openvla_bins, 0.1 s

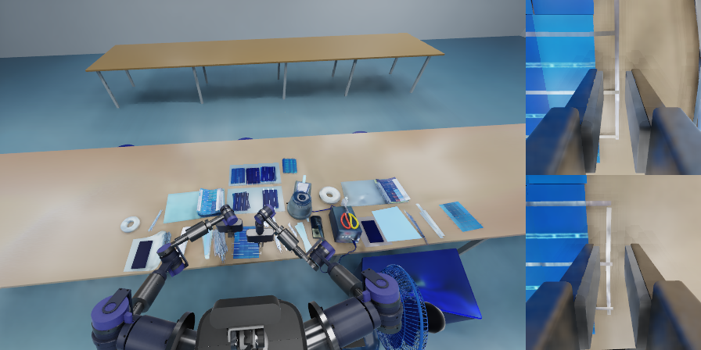R -13 441 1348, 2 68 73, 100 -4 0, 13. L -199 394 1397, 2 67 74, -100 4 -1, 12. Camera 1320, -2 -67 -74

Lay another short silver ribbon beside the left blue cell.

129 125 125 128 128 128 33 126 126 123 128 128 128 33
